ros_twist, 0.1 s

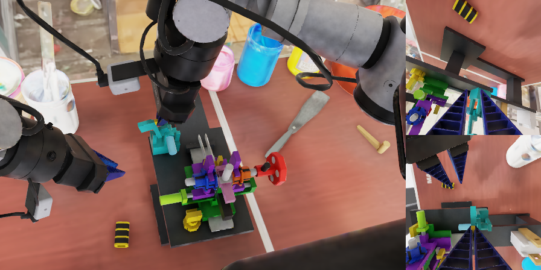R 427 82 265, 1 24 -97, 100 -5 0, 5. L 390 167 180, 6 -61 -79, 89 39 -23, 23. Camera 38 198 856, 49 -26 -83, -28 -95 14

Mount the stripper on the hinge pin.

right_twist: {linear: {x: -0.003, y: 0.006, z: 0.002}, angular: {x: 0.04, y: 0.01, z: 0.00}}
right_gripper: {position: 0.000}
left_twist: {linear: {x: -0.025, y: 0.082, z: -0.024}, angular: {x: 0.67, y: -0.67, z: -1.02}}
left_gripper: {position: 0.023}
